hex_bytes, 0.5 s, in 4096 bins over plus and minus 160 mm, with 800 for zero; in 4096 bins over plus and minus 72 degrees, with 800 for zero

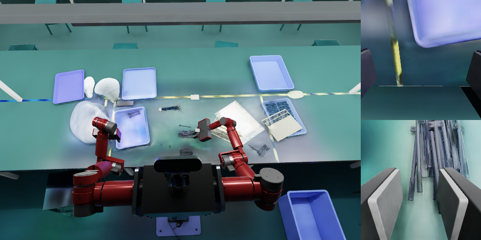R 123 1341 608, -64 77 -1, -2 0 100, 29. L -441 1219 511, 1 100 3, 100 -1 3, 78. Camera 1376, 1 88 48, 100 -1 0

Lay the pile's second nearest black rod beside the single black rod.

7FD80B82B78580B774F86800800800800800800009
